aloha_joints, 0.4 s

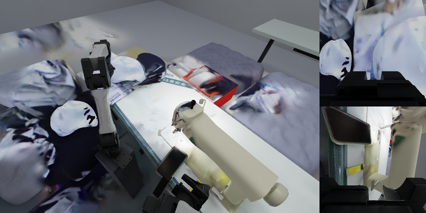R joints 101 116 83 -74 53 25, 72 -71 290, 82 -3 -57, 56 -8 82, 73. L joints 47 128 119 -60 -15 -30, 314 736 287, 4 43 -90, 98 -17 -4, 7. Camera -118 -3 922, 53 38 -76, 60 -80 1
[0.813, 2.236, 2.076, -1.053, -0.269, -0.528, 0.10, 1.755, 2.027, 1.444, -1.300, 0.934, 0.440, 0.98]

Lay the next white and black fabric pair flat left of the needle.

[0.817, 2.199, 2.108, -1.045, -0.260, -0.514, 0.00, 1.755, 2.027, 1.444, -1.300, 0.934, 0.440, 1.00]
